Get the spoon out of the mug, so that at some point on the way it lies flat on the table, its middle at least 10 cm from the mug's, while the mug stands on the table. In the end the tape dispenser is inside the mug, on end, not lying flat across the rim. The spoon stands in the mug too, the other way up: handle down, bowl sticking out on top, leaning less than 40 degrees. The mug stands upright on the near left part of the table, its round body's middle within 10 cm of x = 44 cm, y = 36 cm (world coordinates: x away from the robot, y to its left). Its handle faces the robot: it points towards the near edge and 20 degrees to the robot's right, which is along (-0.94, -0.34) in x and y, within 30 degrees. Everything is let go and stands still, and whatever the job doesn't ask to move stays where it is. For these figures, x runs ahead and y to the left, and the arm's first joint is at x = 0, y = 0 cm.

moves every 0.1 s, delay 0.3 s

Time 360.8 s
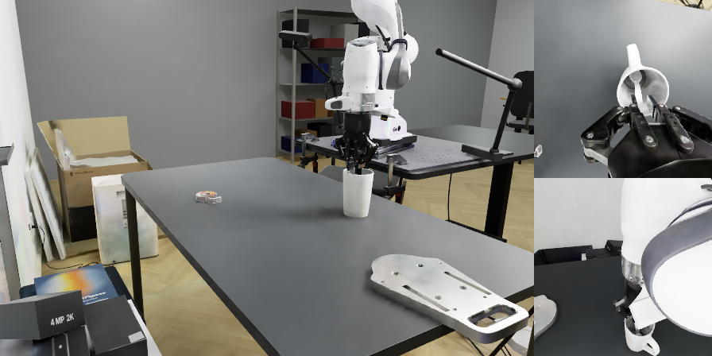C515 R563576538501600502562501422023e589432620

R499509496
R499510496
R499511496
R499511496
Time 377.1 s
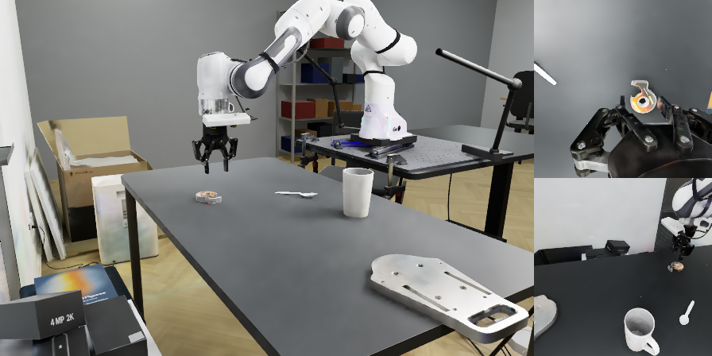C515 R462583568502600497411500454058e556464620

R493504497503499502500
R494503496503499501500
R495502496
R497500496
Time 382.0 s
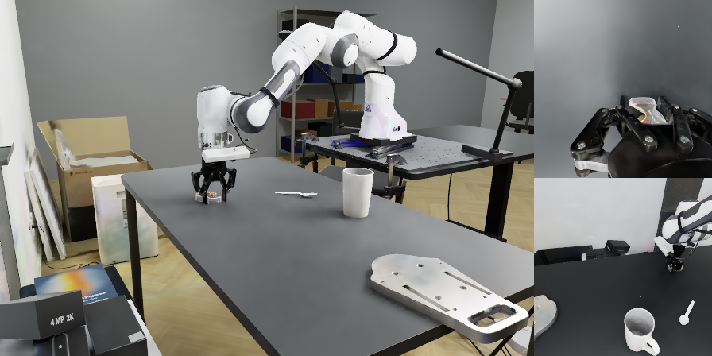C515 R460606565500600501412501453059e552486619

R503493499
R503493499
R503493499
R503493499
R503493499
R503493499
R503493500
R503493500
R503495501
R503497502
R502499503
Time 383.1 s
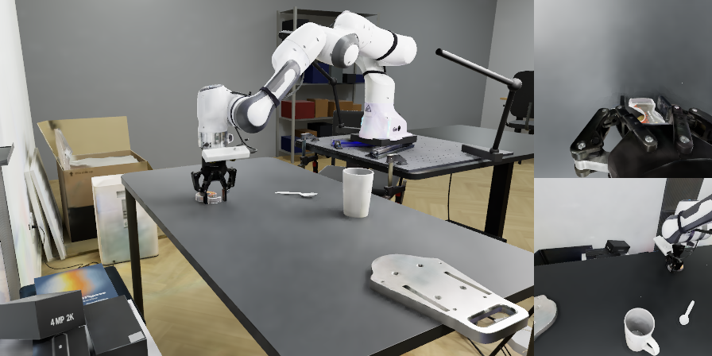C515 R461605565500600500412500453059e552486619

R502501504
R502501504
R501500503
hold
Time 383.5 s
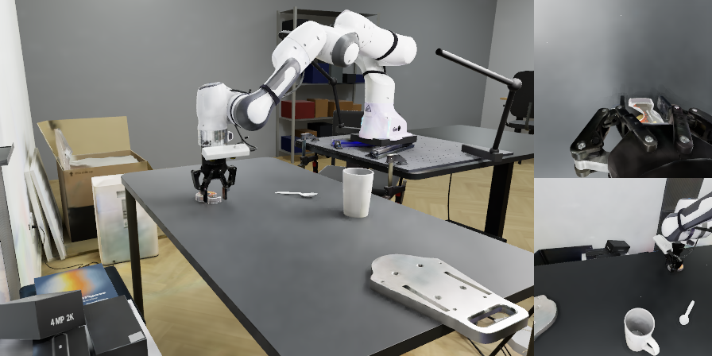C515 R461604564501600501412501453059e552485619

hold
hold
hold
hold
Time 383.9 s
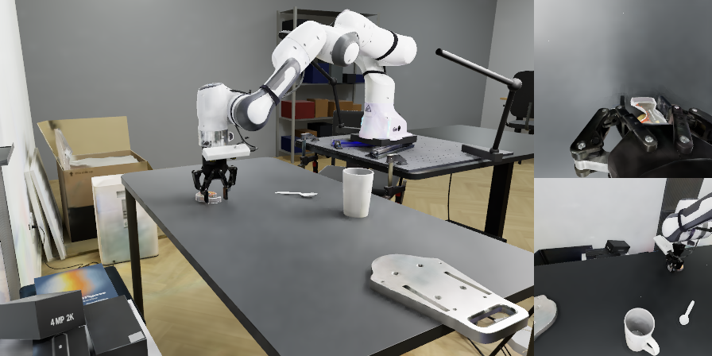C515 R461604565501600501412502453059e552484619

hold
hold
R499501500499500501460
R499501500499500501460
R499501500499500501460
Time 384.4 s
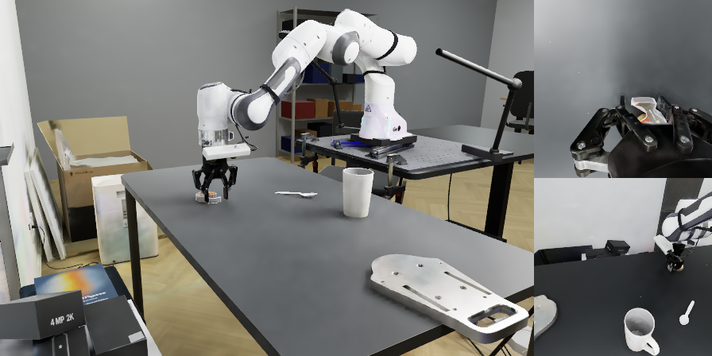C515 R462604565502600501412502453059e552484619

R500500500500500501460
R500500500500500500460
R500500500500500500460
R500500500500500500460
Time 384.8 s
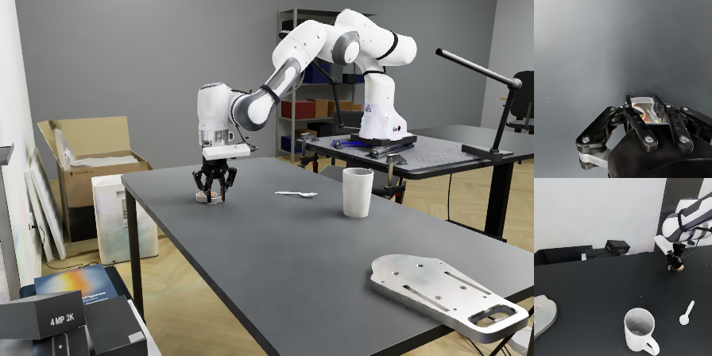C515 R461604565501600501412501453040e553484619

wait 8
R500483499
R501465499
R514450496496498496490
R529441494493497492490
